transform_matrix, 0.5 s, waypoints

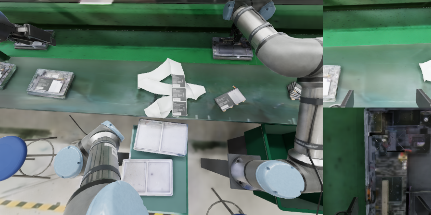R 843 -397 23, -4 0 -100, -100 0 4, 80. L 370 441 431, 48 0 -88, -2 -100 -1, 87. Camera 51 15 753, 33 6 -94, 7 -100 -4
right matrix: 0.002 -0.999 -0.037 0.843 -1.000 -0.001 -0.001 -0.397 0.001 0.037 -0.999 0.023; gripper: 0.080
left matrix: 0.877 -0.019 0.480 0.370 -0.022 -1.000 0.001 0.441 0.479 -0.011 -0.878 0.431; gripper: 0.087

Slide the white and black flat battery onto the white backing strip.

right matrix: 0.001 -0.999 -0.038 0.843 -1.000 -0.001 -0.001 -0.397 0.001 0.038 -0.999 0.038; gripper: 0.088
